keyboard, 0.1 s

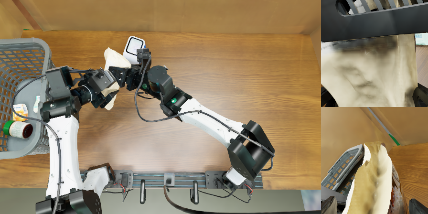R -134 611 353, -83 12 54, 46 70 54, 68. L -172 653 314, 51 59 62, 63 24 -74, 74. Camera 914, 1 94 33, 100 -1 0

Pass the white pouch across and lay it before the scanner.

R> x6 L> x3
